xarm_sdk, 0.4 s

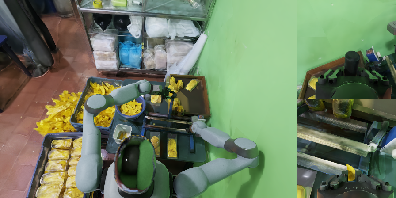R 487 -372 79, 33 2 -95, 20 -98 5, 16. L 640 -219 362, 21 -81 -55, -89 7 -45, 29. Camera -105 -36 1387, 56 2 -83, 7 -100 3
right.set_servo_cartesian([487.5, -372.5, 78.8, 177.2, -18.9, 12.2])
right.set_gripper_position(132)
left.set_servo_cartesian([639.6, -218.9, 361.8, -140.8, -44.5, -124.4])
left.set_gripper_position(239)

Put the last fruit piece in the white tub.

right.set_servo_cartesian([473.6, -374.9, 100.5, 177.3, -18.3, 12.2])
right.set_gripper_position(87)
left.set_servo_cartesian([641.4, -217.9, 362.5, -140.6, -44.4, -124.4])
left.set_gripper_position(0)
